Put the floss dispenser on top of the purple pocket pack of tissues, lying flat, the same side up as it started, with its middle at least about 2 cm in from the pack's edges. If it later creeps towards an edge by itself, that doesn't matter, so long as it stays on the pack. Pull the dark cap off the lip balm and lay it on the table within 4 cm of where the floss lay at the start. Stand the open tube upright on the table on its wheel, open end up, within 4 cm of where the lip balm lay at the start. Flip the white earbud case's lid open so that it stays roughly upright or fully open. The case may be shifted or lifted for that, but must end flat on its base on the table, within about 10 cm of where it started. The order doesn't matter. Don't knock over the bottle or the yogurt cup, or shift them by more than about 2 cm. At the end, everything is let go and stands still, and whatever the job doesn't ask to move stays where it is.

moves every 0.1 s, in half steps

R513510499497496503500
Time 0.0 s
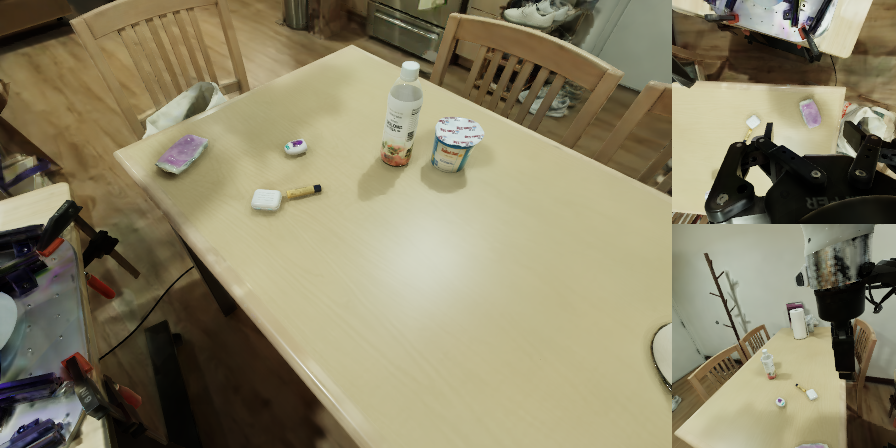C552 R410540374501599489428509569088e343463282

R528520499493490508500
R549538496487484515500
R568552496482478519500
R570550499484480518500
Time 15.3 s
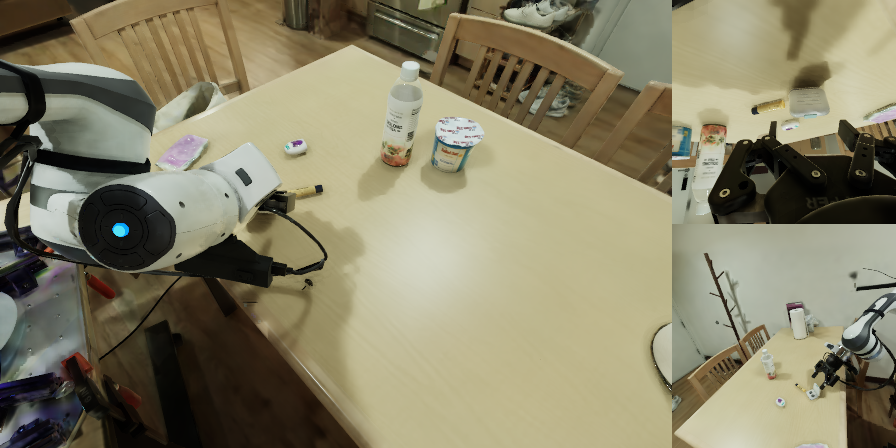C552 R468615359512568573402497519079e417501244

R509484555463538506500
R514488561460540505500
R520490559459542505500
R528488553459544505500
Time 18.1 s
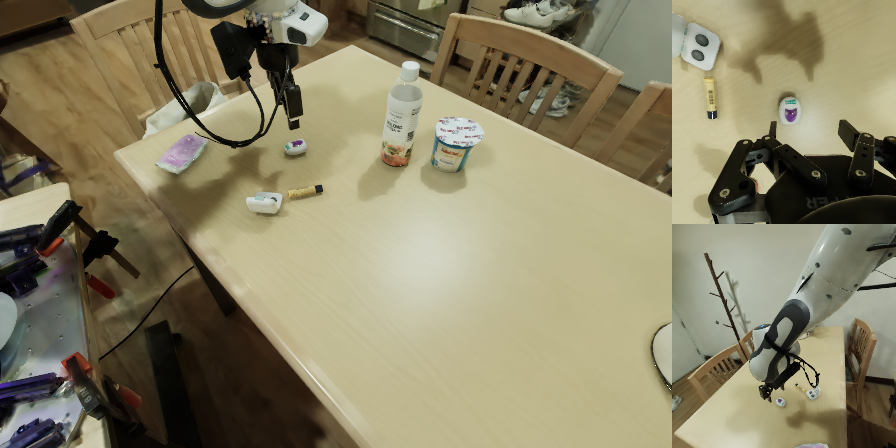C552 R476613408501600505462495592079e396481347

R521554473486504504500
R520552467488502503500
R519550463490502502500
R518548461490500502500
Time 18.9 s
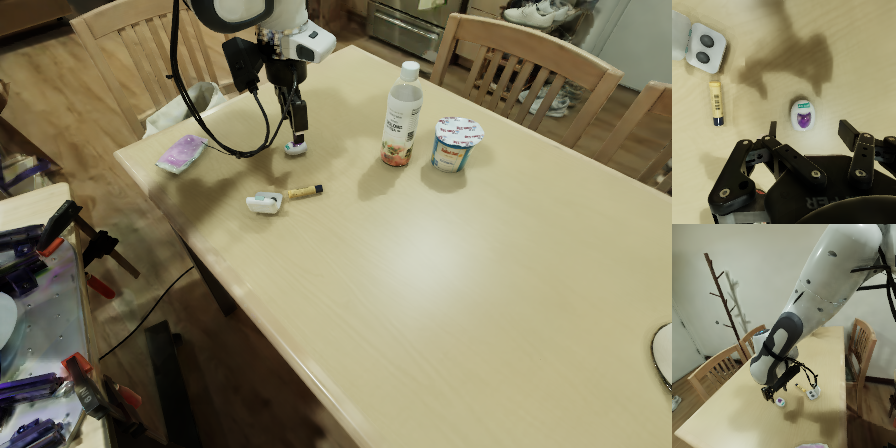C552 R478620404500600500464500593079e398485350

hold
R500494504
R497490503
R496492500
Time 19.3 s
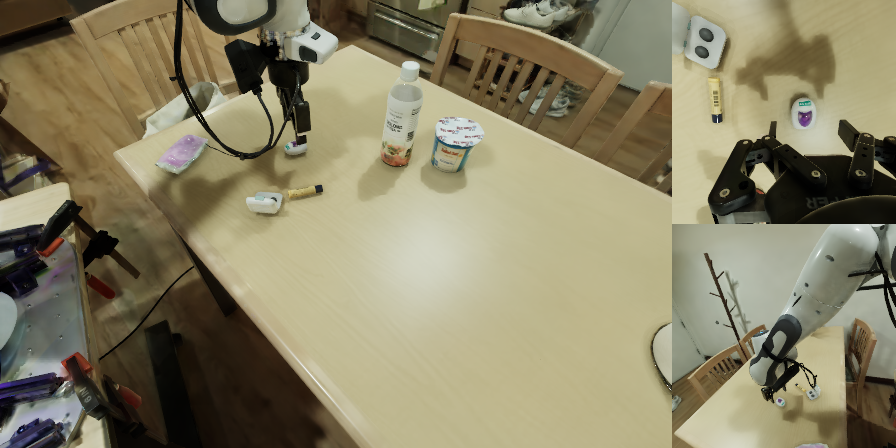C552 R479620404500600500463500593079e398486351

R495494498
R494496496
R494496496
R494496496
R494496496
R494496496
R494498496
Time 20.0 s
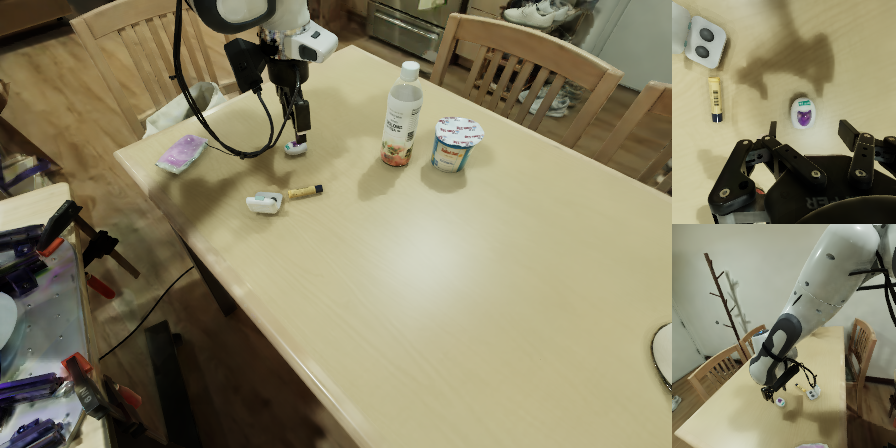C552 R479619404500600500463500593079e398486351

R494498496
R497500497
hold
hold
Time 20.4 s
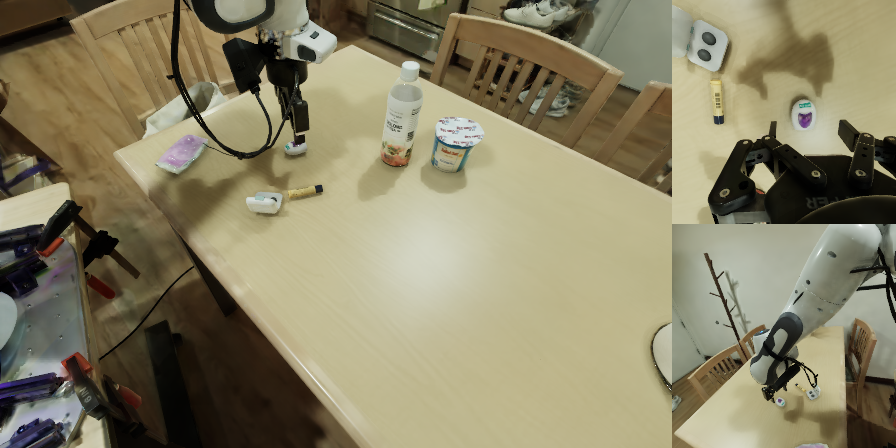C552 R478619404499600500463500593079e398485350

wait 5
R503516503
R503530503499496498500
R503530503
R505540506499496498490
R508544507501498497490
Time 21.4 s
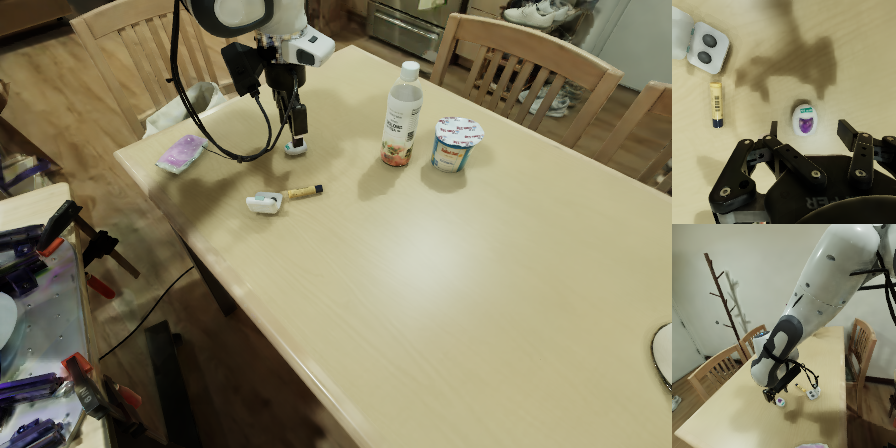C552 R477621403499600499461501592072e398486351

R511546510501498497492
R514544511
R516540512
R519536513
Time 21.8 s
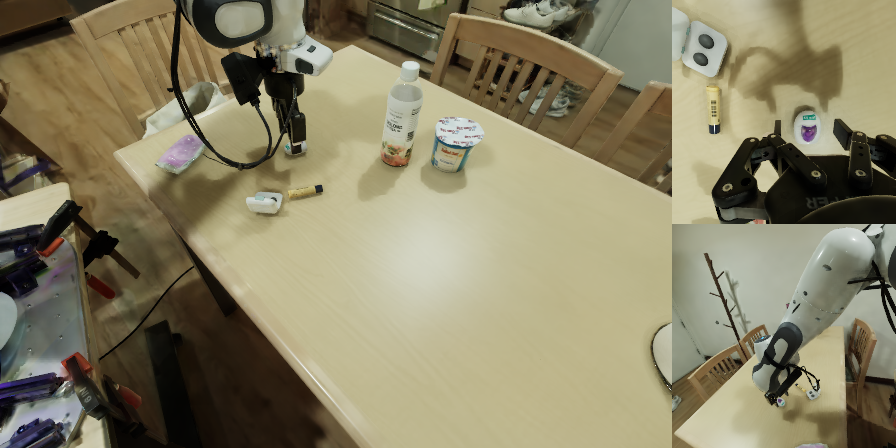C552 R476625402499600497460502592068e399488352

R520536515505500498500
R519536518505500498500
R519532518505500498500
R517526519505500498500
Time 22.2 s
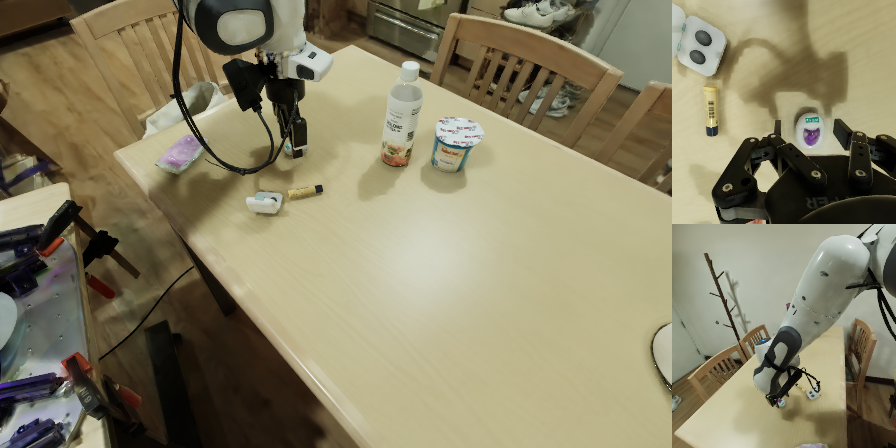C552 R477628402499600497459502591068e400489353

R517522519506502499500
R517518519506502499500
R517518519506502499500
R516518517506502499500
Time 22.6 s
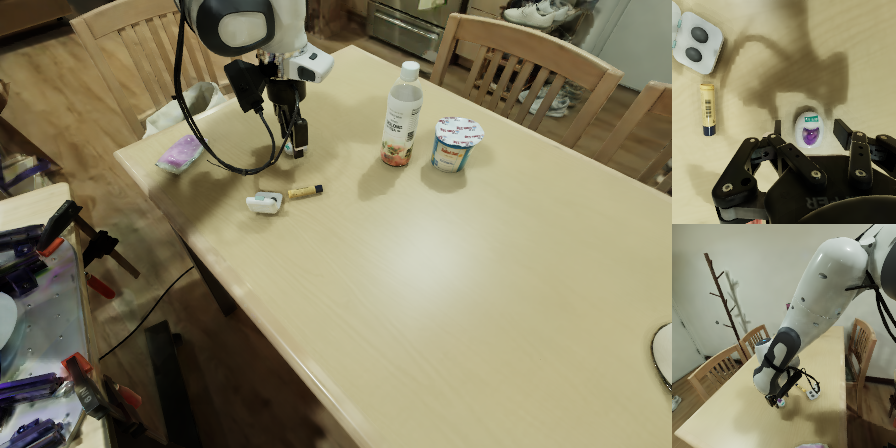C552 R477628402499600498459502591068e400490353

R514516516
R510514509
R505508506
R502502504
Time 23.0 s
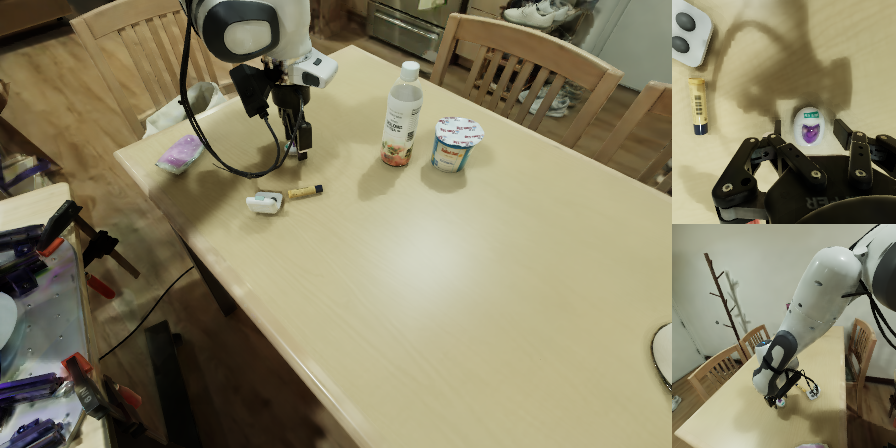C552 R479631404499600500460500592068e402492354

hold
R497494499
R497494499
R497496497
R497496497
R497496497
R497496497
R497496497
R497496497
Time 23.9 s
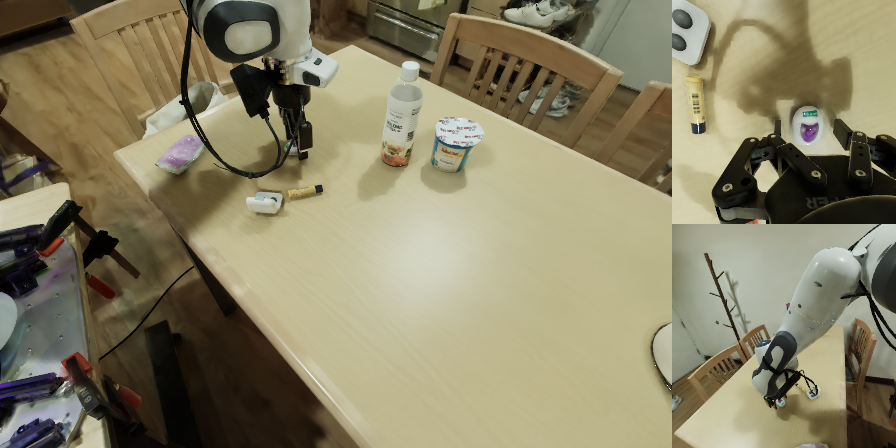C552 R479631405500600500460500592068e402492354

R497496497500500500460
R497496497500500500460
R497496497500500500460
R496498495500500500466
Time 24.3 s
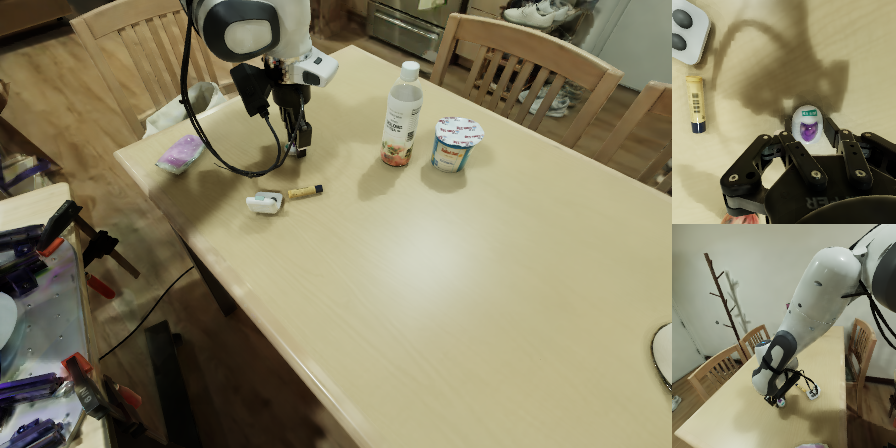C552 R479631405500600500460500592042e402492354

R496498495500500500476
R497500497500500500484
R499500498499500498484
R500500500499500498484
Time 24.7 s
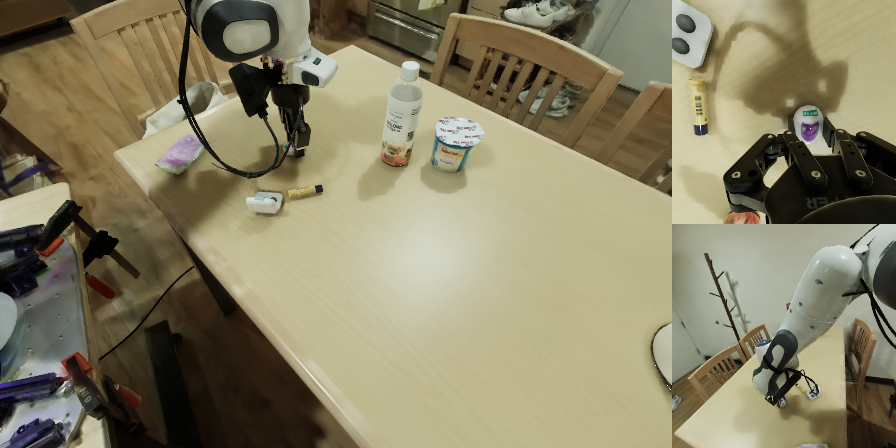C552 R479630404499600500460500592038e402492354

hold
hold
hold
hold
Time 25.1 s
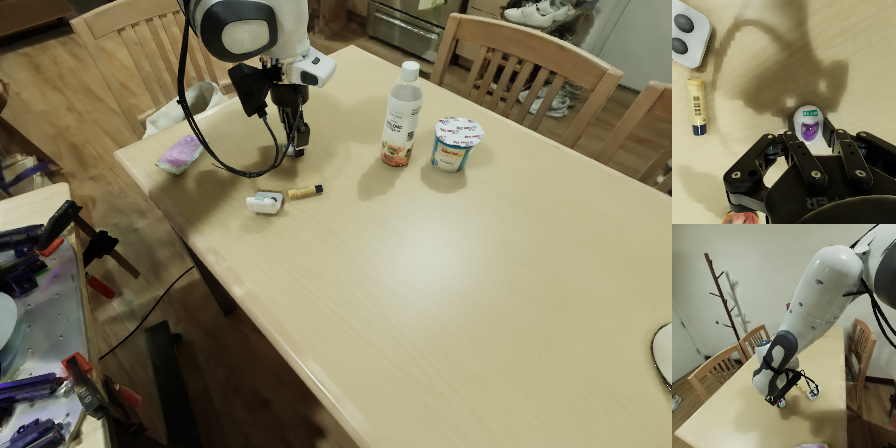C552 R478630404500600500460500592038e401491354

R504490498
R504480498
R493464499500496500490
R481450497498494501490
R451448493498484501490
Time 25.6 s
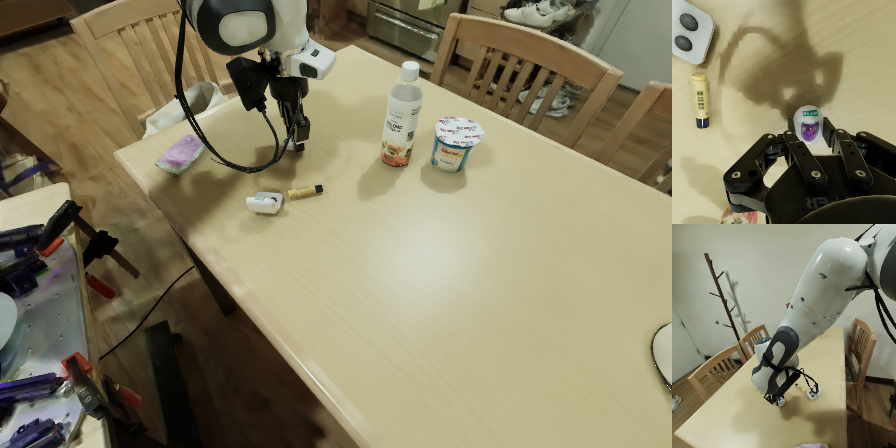C552 R478626405501600501458499591038e400489353

R425448490497474503490
R424460488497474503490
R417470485497472503490
R414478484498468501490
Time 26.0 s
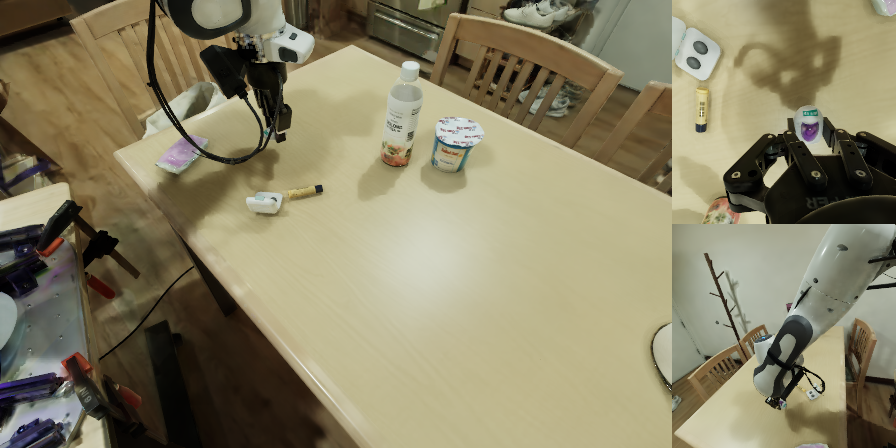C552 R467621405500600501448499585038e394482349

R409484484497464499490
R402488487499462498490
R399488490500462500490
R400488492500462500490
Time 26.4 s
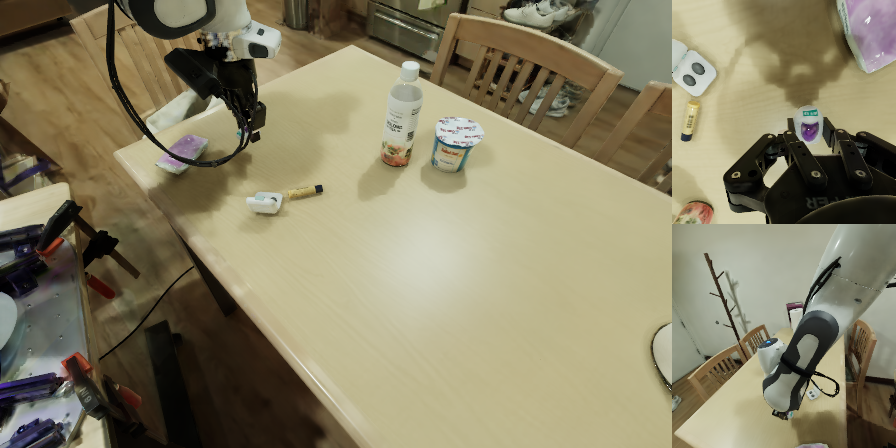C552 R453620404500600499433500575038e389477345

R402490491500462500490
R405492492502460499490
R405494492502462499490
R407498493502462499490
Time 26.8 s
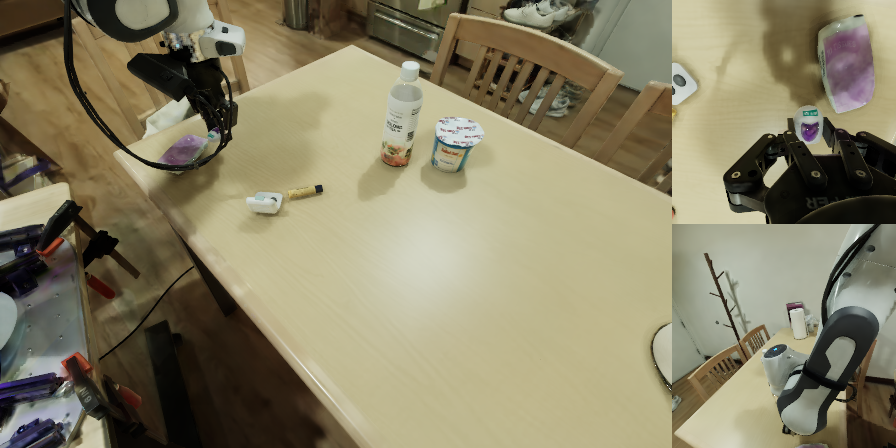C552 R438621403500600499421500561038e384473341

R412500494502464499490
R421502496502466499490
R442500497502474499490
R458506499502478499490
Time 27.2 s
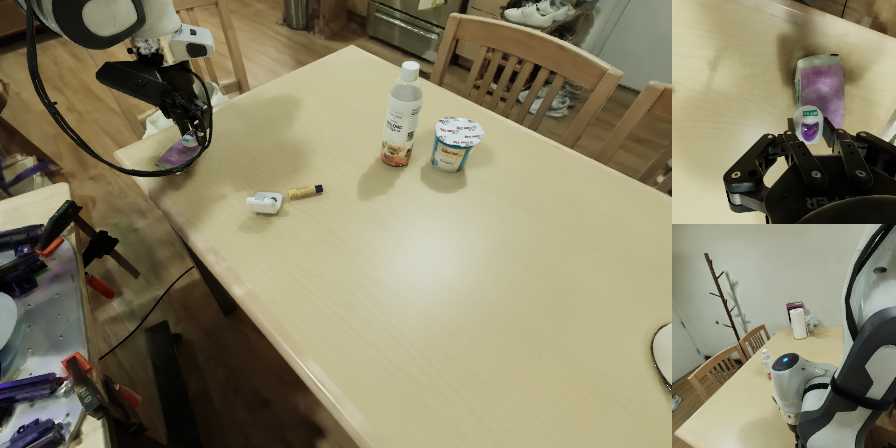C552 R426622402500600499413500549038e381471339

R470508500502482499490
R477512502502484499490
R480512505502488499490
R485510507500490500490
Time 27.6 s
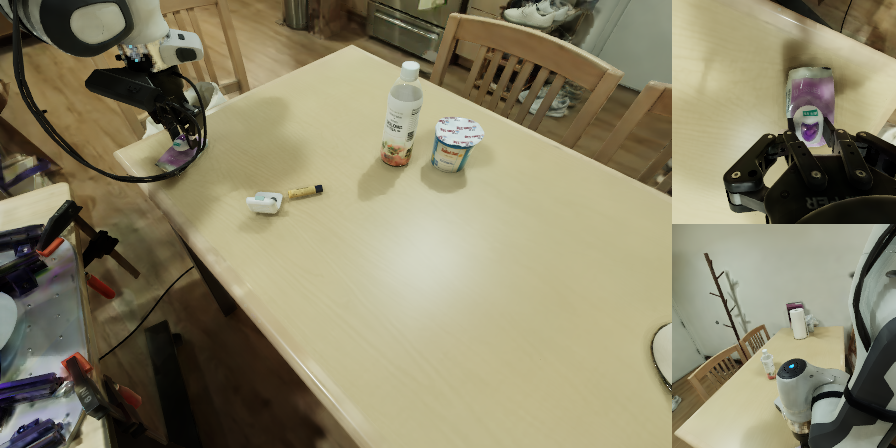C552 R420624401500600500409500542038e380471339

R491508509500492500490
R496510511502494499490
R500514509
R501520508
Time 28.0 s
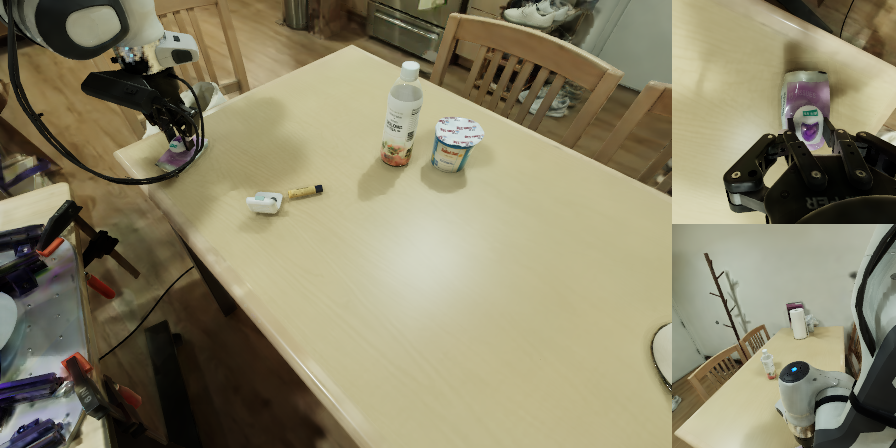C552 R419624401500600500408500539038e380471339

R502522510
R505518511
R508516512
R510512513
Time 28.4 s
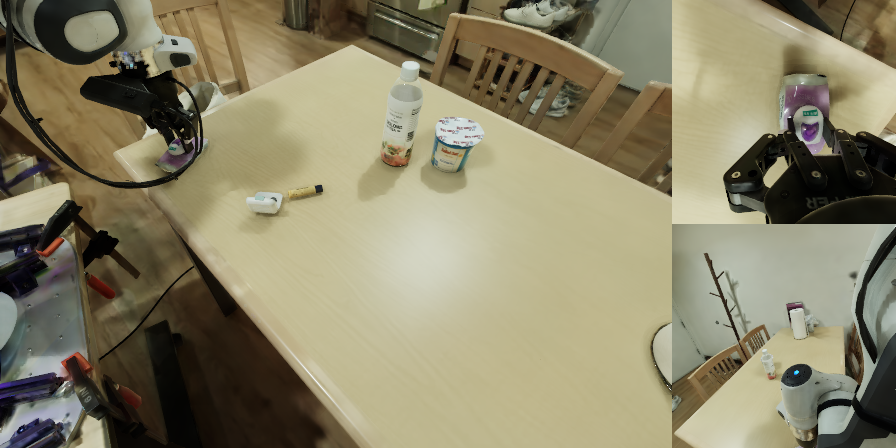C552 R418626400500600500408500539038e380471340

R510510513
R510510513
R510508513
R510508513
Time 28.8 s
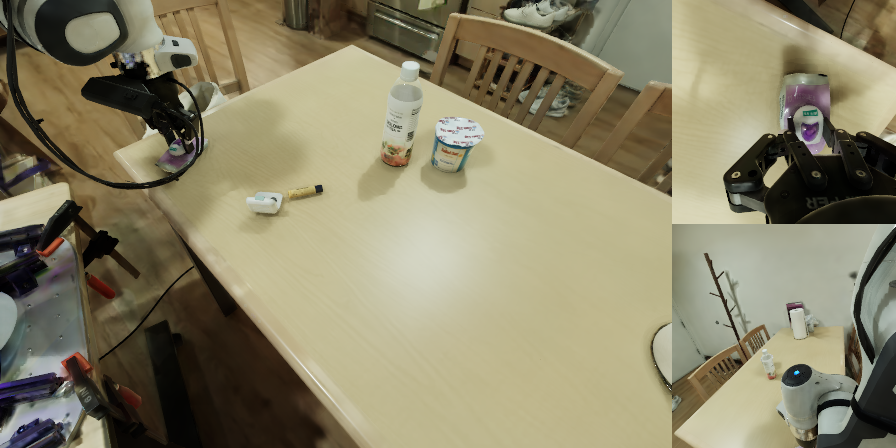C552 R418626401500600500408500539038e380472340

R509506511
R507506510
R502504505
hold
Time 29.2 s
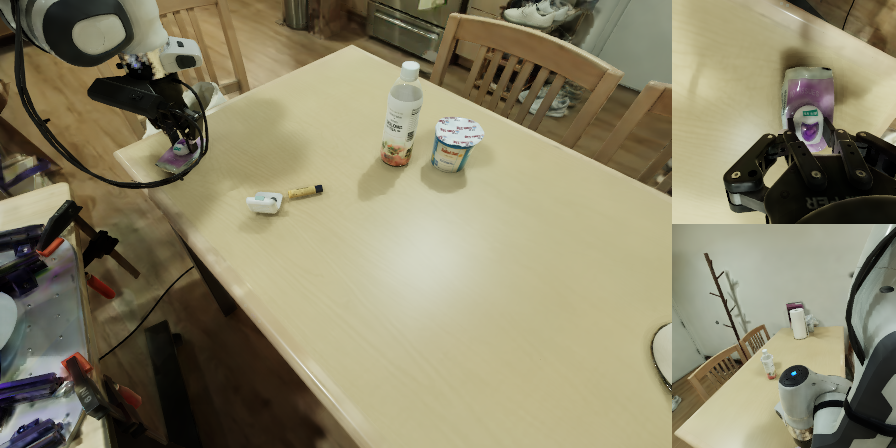C552 R419627402500600501408500539038e381473342

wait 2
R497498499
R497498499
R497498499
R497498499
R497498499
R497498499
R499498498
R499498498498498501523
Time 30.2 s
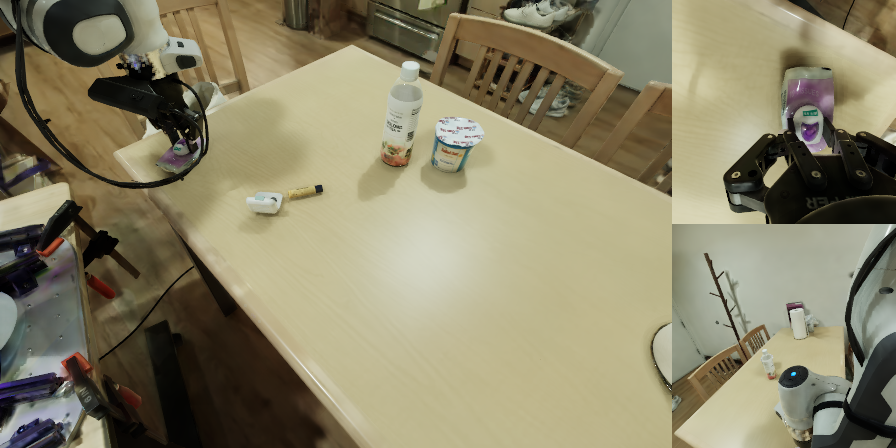C552 R419628402500600500408500539038e381473342

R499498498498498501523
R499498498498498501523
R499498498498500501515
R499498498498500501506
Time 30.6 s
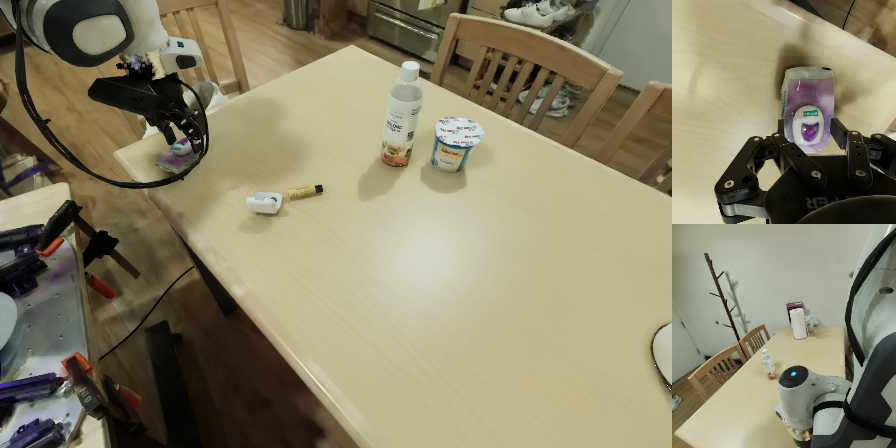C552 R419628402500600500408500539061e381473342

R499498498
hold
hold
hold
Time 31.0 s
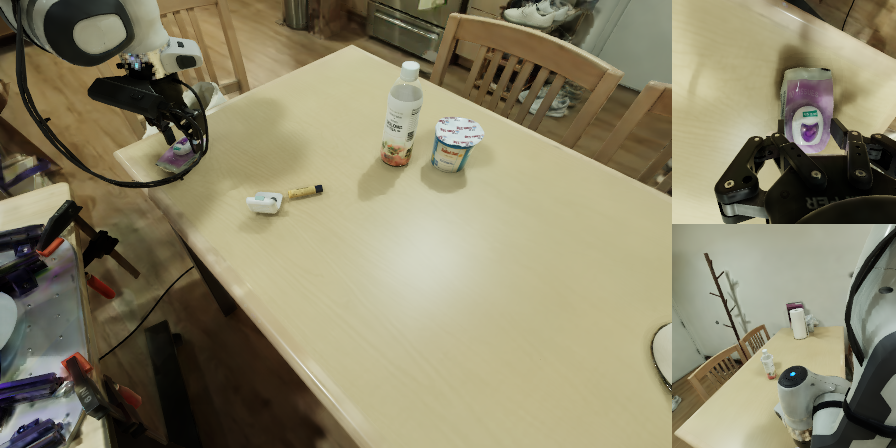C552 R419628402499600500408500539061e381473342

hold
hold
hold
R501488497
R501478497
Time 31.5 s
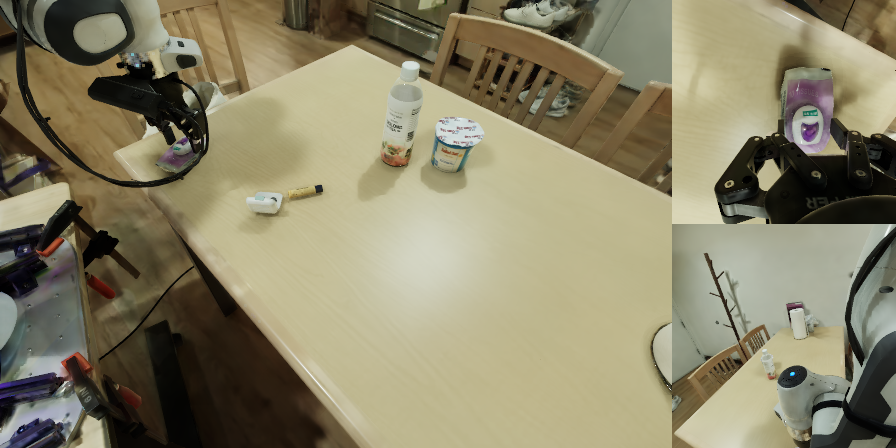C552 R419627402500600500408500538061e381472342

R508462494500498500500
R516448491502496499500
R539446480502490499500
R559448469502484499500
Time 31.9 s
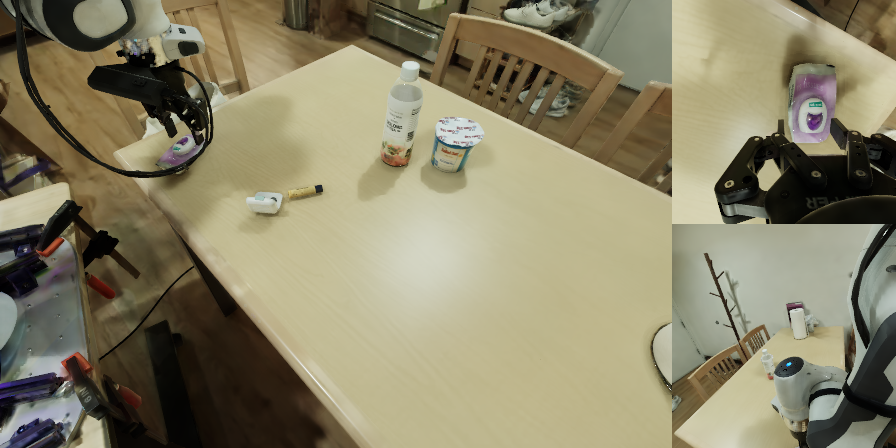C552 R423621402500600500406500535061e381470338

R555460467500484500500
R565472460500482500494
R571480457501478502494
R579484456501474502494
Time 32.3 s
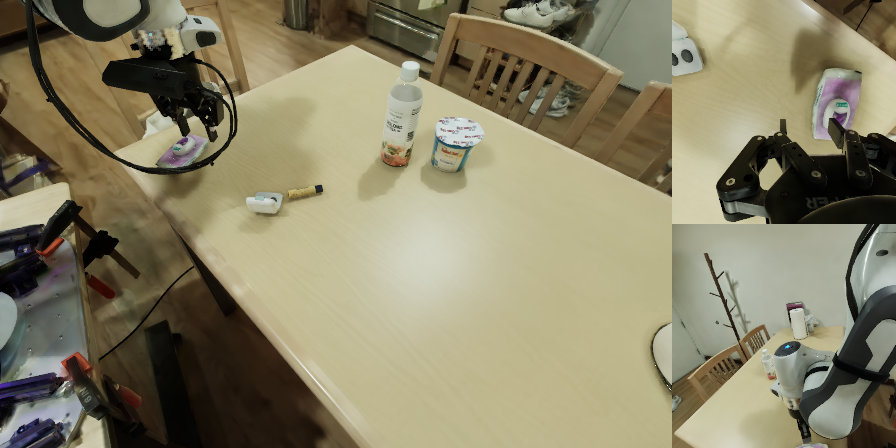C552 R433617397500600499404500526056e383468333

R562488468501480502500
R566490471502480499490
R571490473502478499490
R580492469500474500491
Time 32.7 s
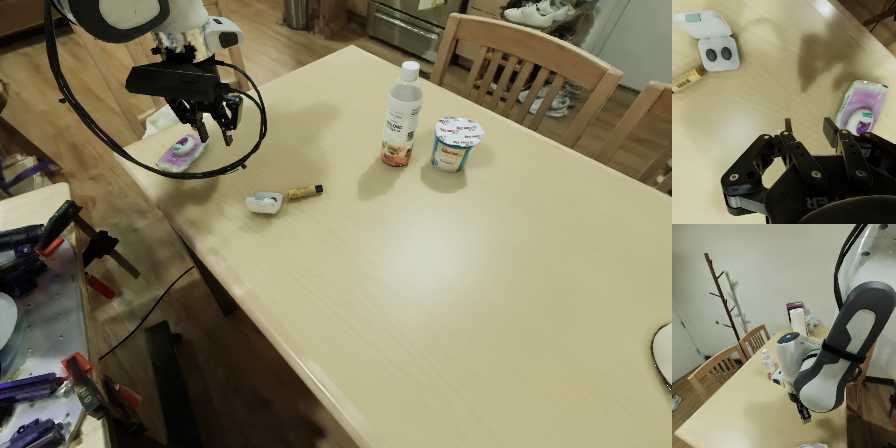C552 R443615391500600500401500516045e387468331

R566494475500480500500
R573496472500480500488
R577500472500478500488
R586504468500474500489
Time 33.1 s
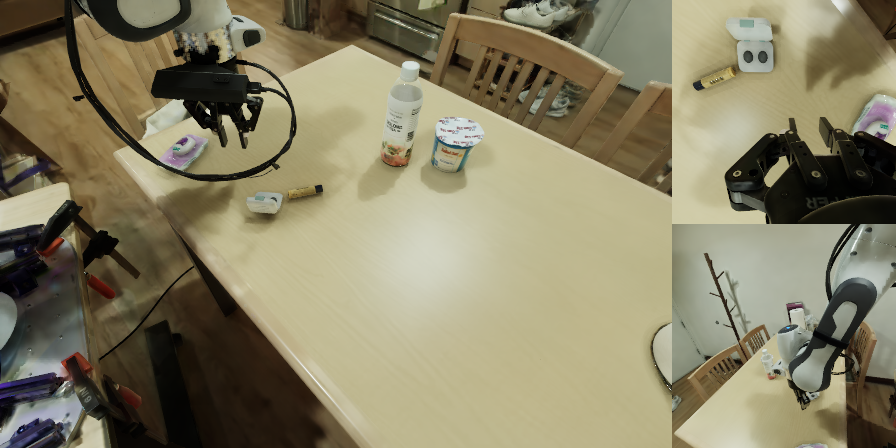C552 R453613387500600500400500506034e390468330

R571508477500480500500
R574512475500480500492
R577516476500478500492
R587518474500474500493
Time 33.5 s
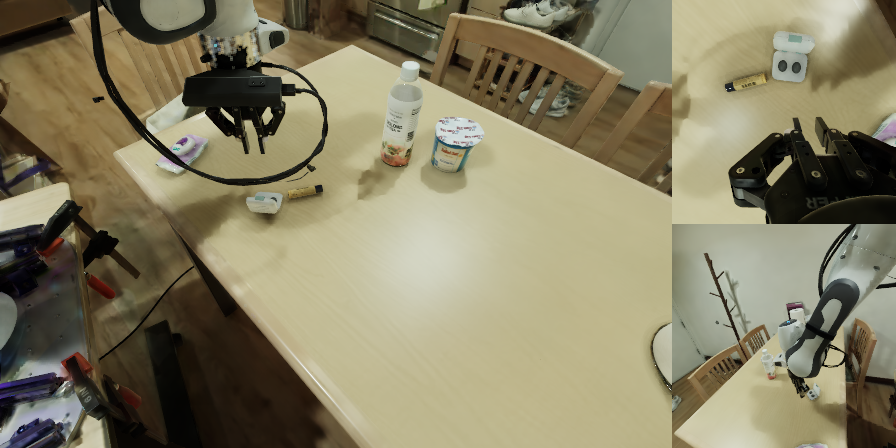C552 R464612381500600500400500495024e393469329

R571518482500480500500
R570520484500482500500
R562522487501482502500
R559522491501482502500
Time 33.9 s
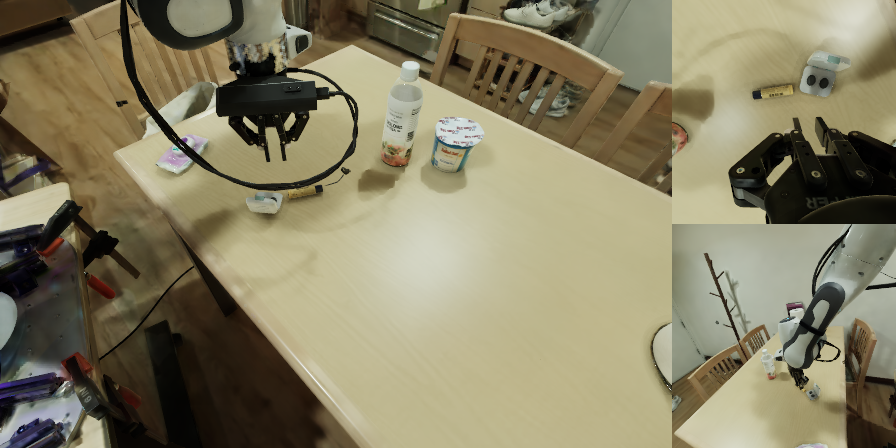C552 R474613377501600499401501485024e398471330

R556522493503484501500
R547522497503488501500
R538522501503490503500
R528522505503492503500
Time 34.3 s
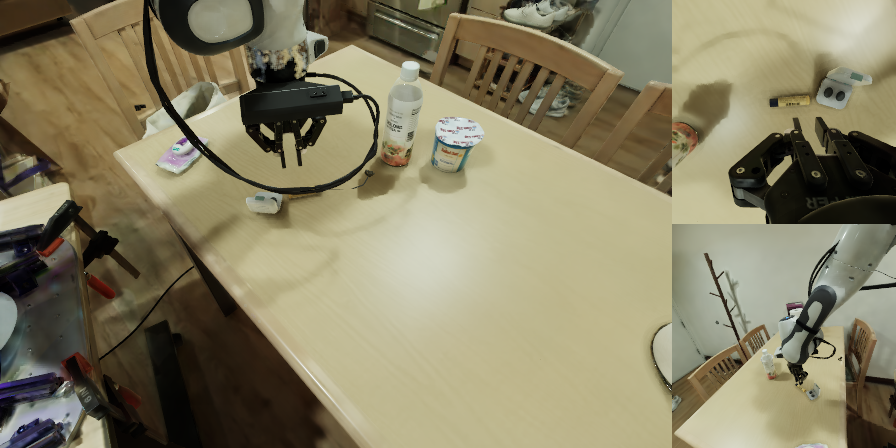C552 R480613374501600498402501479024e401473331

R525522506503492503500
R523522507503494503500
R522522505503494503500
R522520505503494503500
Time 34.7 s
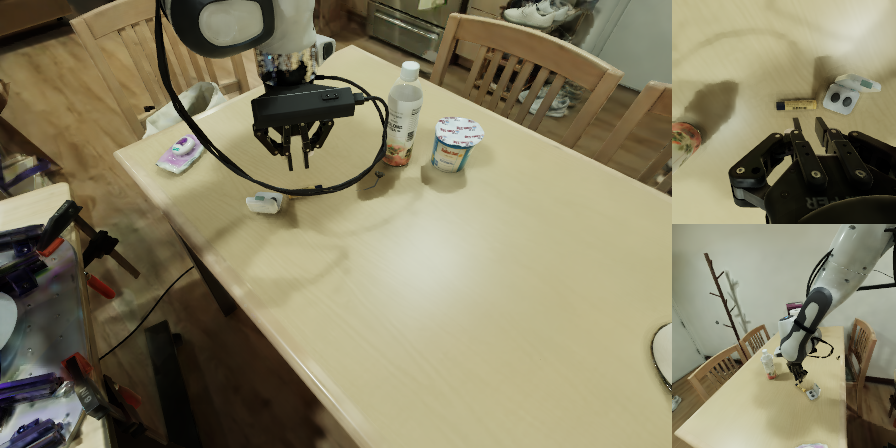C552 R483614373501600498403500476024e403474331

R518520507503496503500
R513518510
R508518512
R506518513
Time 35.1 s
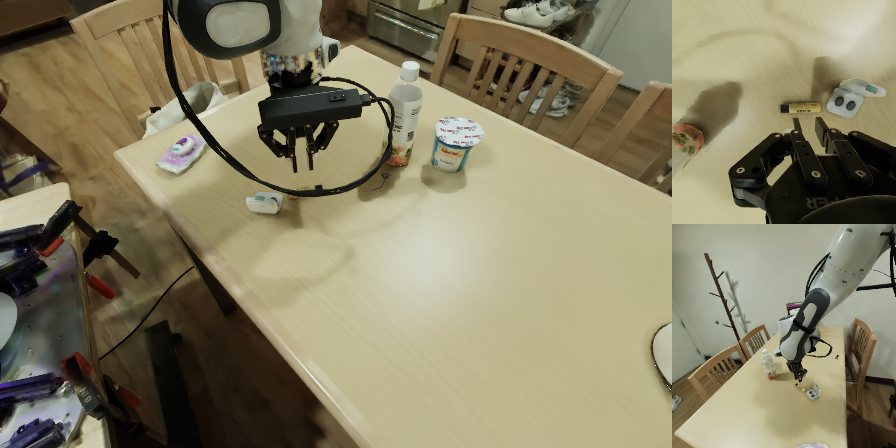C552 R485614372500600498403500474024e404475332

R503518512
R504516509
R504512505
R503506503
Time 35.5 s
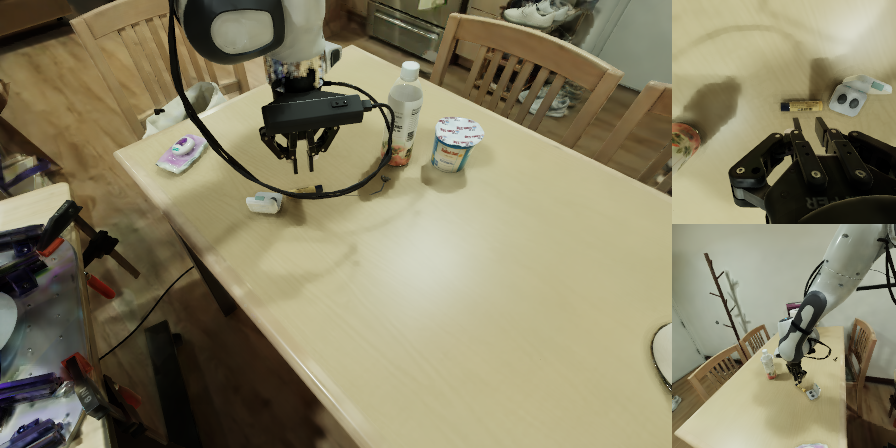C552 R485616373499600499403499474024e405476332

R503500503
hold
hold
hold
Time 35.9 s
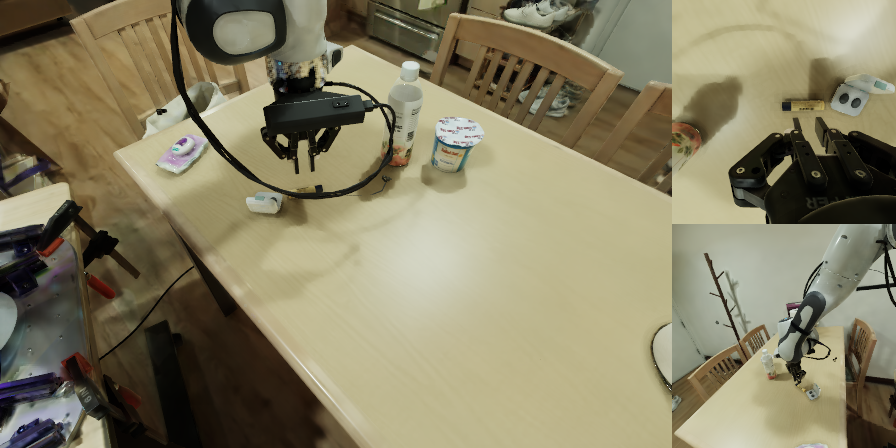C552 R485617374499600500403499474024e406476333

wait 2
R503512497
R506524495
R506524493
R507532492
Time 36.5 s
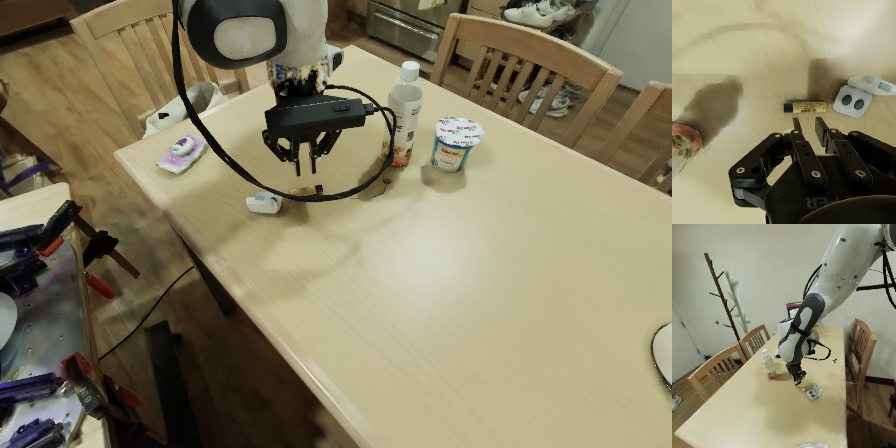C552 R486618373499600500403499474024e407477333

R507532492
R508532494500498500500
R509530496
R510524498
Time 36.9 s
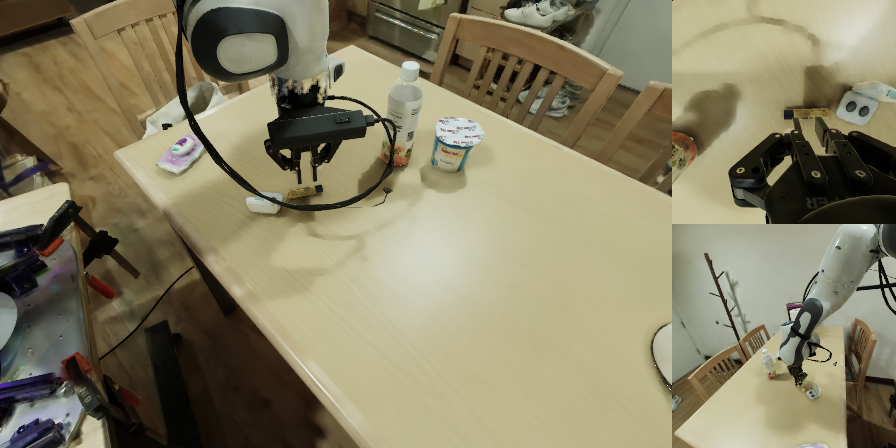C552 R486622372499600500403499474024e408478334

R511522500
R508522499
R508524499
R506520499
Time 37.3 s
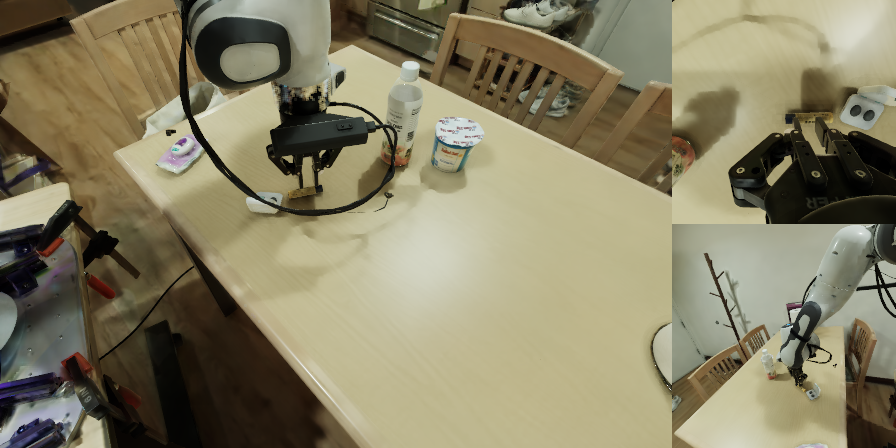C552 R487624372499600500403499474024e410480335

R506514499
R505510502
R505506502
R505504502
R505504502
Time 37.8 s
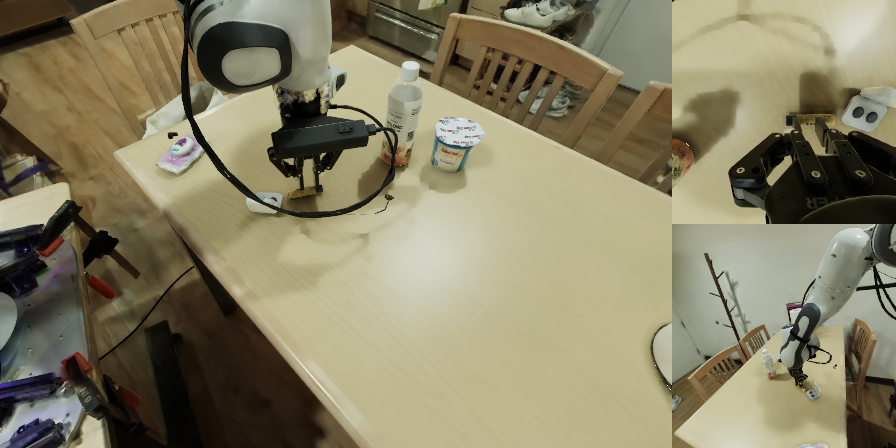C552 R487625372499600500404499474024e410481335

R504506500
R503504501
hold
hold
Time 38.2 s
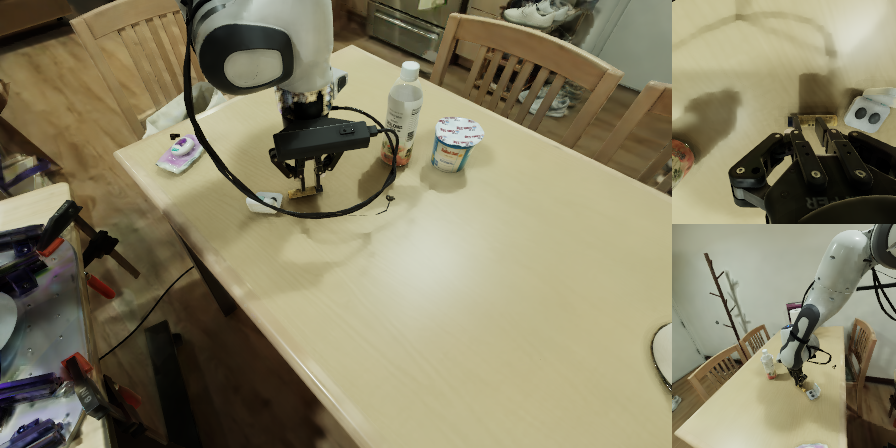C552 R488626372499600500404499474024e411481335

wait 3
R499508498
R499516498
R491530495498500505500
R485542491497500508500
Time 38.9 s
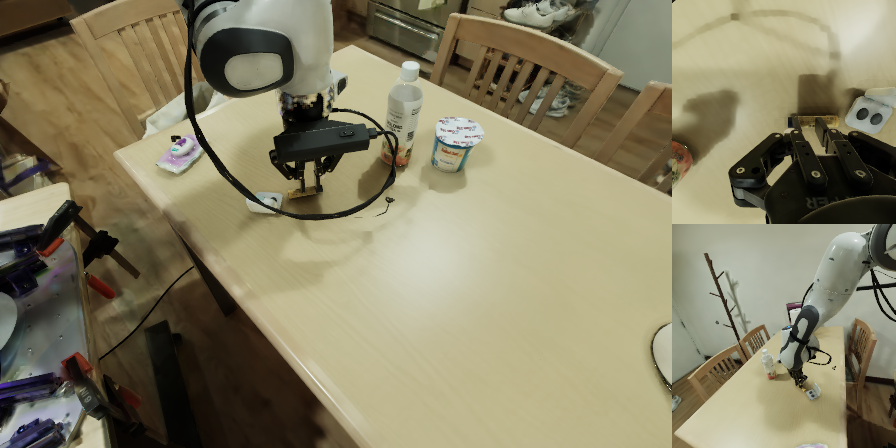C552 R488627372499600500404499474024e411482336

R476566485495500513500
R466592478495500518500
R466592478492500517500
R471592478492500512500
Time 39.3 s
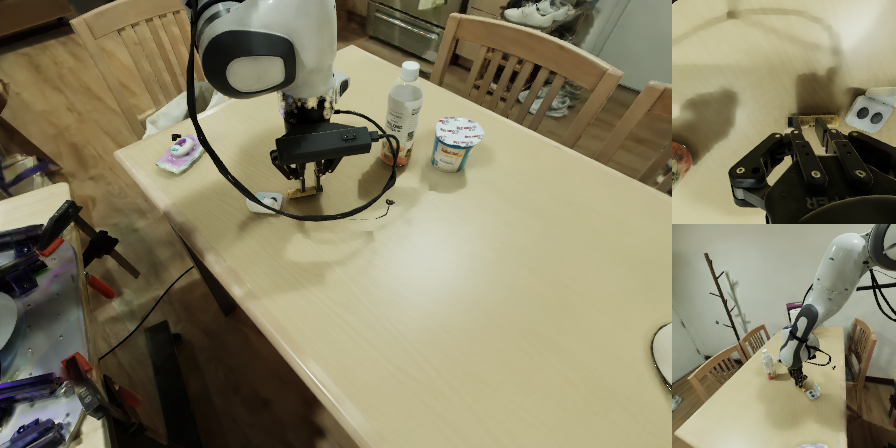C552 R488627372498600502403498474024e412482335

R473592479491500510500
R478592479490498507505
R480592480491498504505
R485592481492498501511
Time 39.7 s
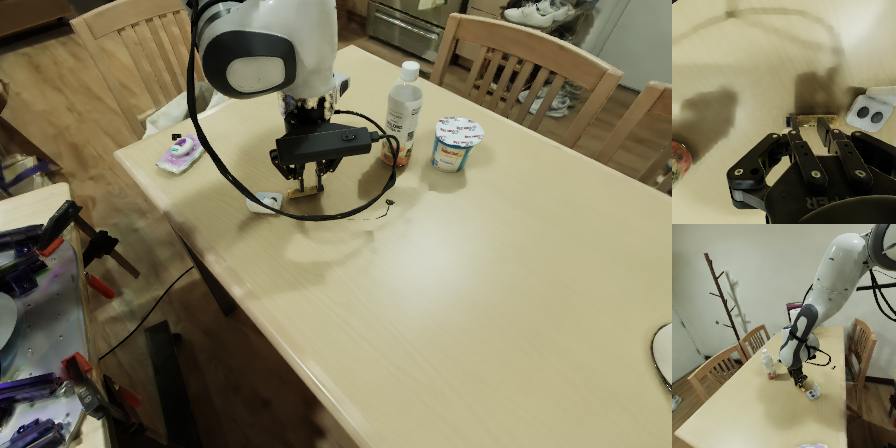C552 R488627372497600503404498474029e413482334

R487592482493500499506
R489592481492500497512
R489590481494500496506
R501556487494500492513
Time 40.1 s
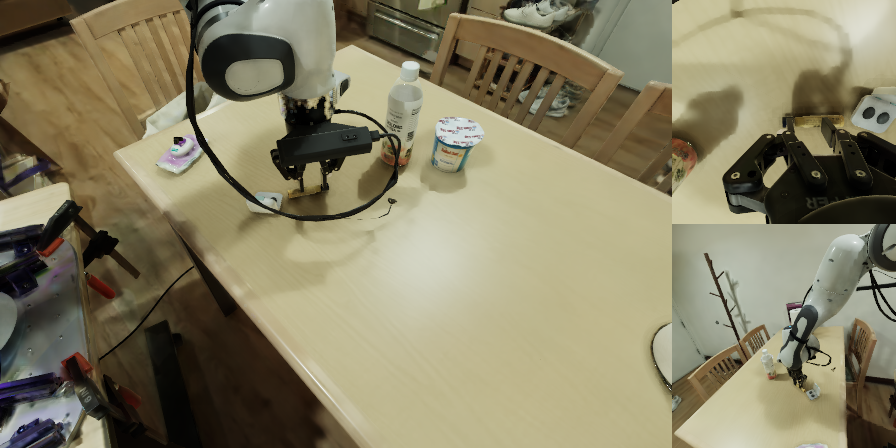C552 R489627373500600504403501474041e413482335

R510520493496500486509
R511494495493500490507
R509466496492500497500
R501450506491500504500
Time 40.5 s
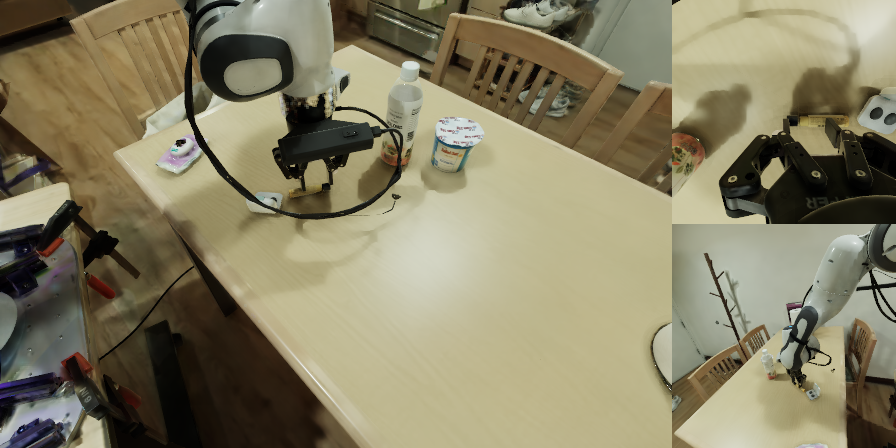C552 R491627374504600504404505473050e412482335

R495432518491502509500
R489440514491502510500
R487454506493502508500
R488472492494502505500
